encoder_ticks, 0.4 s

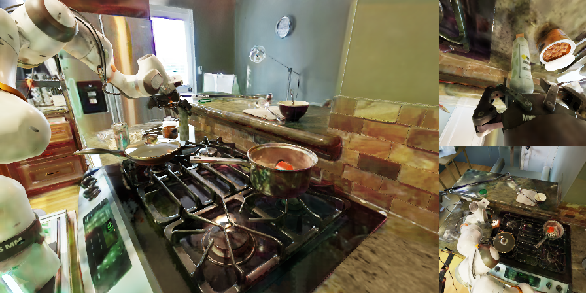R joints -106 -43 141 -91 20 158 10, 642 517 132, 55 19 -81, -37 93 -4, 87. Camera 179 -528 378, 51 78 -36, 83 -55 -1
836,1553,3647,1014,2279,3849,2163,87

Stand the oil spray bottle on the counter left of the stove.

866,1588,3626,981,2267,3845,2170,87
